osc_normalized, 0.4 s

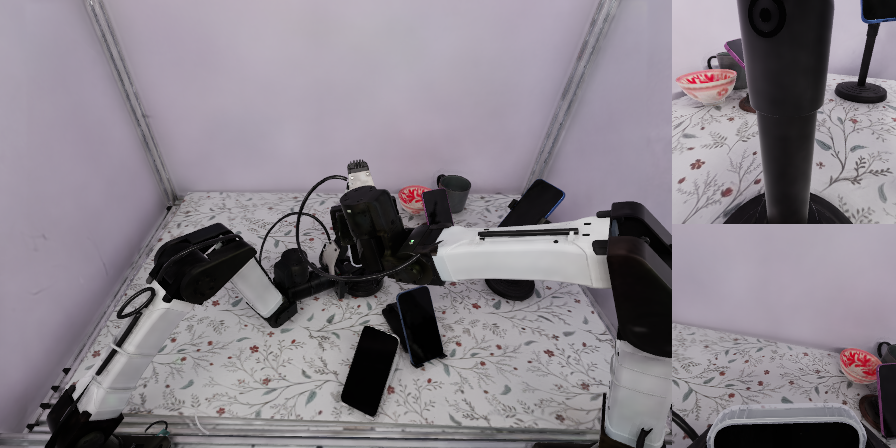R 378 -24 252, 97 11 -22, 14 -98 12, 76. L 405 -38 55, 46 -89 -2, -89 -46 0, 17. Camera -174 4 668, 76 3 -64, 2 -100 -2

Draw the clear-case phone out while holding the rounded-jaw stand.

[-0.035, -0.031, 0.025, -0.155, -0.040, -0.345, -0.28, -0.018, 0.000, 0.004, -0.004, 0.001, -0.035, 1.00]
